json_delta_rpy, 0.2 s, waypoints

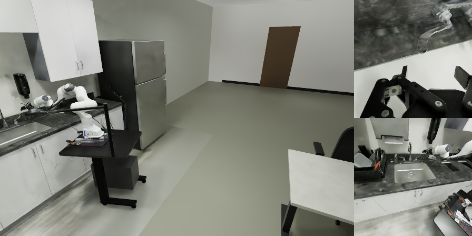R 847 -132 156, 89 2 -46, 14 94 31, 88. Camera -1179 1818 972, 10 -91 -39, -99 -11 0

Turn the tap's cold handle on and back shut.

{"arm": {"position": {"x": -13.3, "y": 2.8, "z": 2.3}, "rotation": {"roll": -0.5, "pitch": 0.9, "yaw": -1.4}}}
